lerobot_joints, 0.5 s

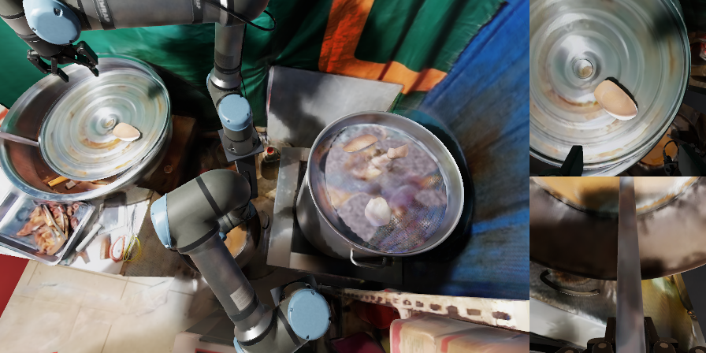R joints 193 -30 116 -173 -125 -86, -93 130 518, 54 9 -83, -18 98 -1, 24. L joints 93 -78 -89 -102 88 99, -401 466 1158, 1 5 -100, 99 -11 1, 80. Camera -84 -218 1749, 12 34 -93, 94 -33 0
{"right_j1.pos": 193.4, "right_j2.pos": -30.0, "right_j3.pos": 116.5, "right_j4.pos": -172.9, "right_j5.pos": -124.6, "right_j6.pos": -86.2, "right_grip.pos": 27, "left_j1.pos": 92.6, "left_j2.pos": -78.1, "left_j3.pos": -89.5, "left_j4.pos": -102.0, "left_j5.pos": 88.3, "left_j6.pos": 98.7, "left_grip.pos": 92}

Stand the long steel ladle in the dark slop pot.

{"right_j1.pos": 191.1, "right_j2.pos": -24.7, "right_j3.pos": 117.7, "right_j4.pos": -181.9, "right_j5.pos": -123.8, "right_j6.pos": -89.6, "right_grip.pos": 0, "left_j1.pos": 92.6, "left_j2.pos": -78.1, "left_j3.pos": -89.5, "left_j4.pos": -102.0, "left_j5.pos": 88.3, "left_j6.pos": 98.7, "left_grip.pos": 92}
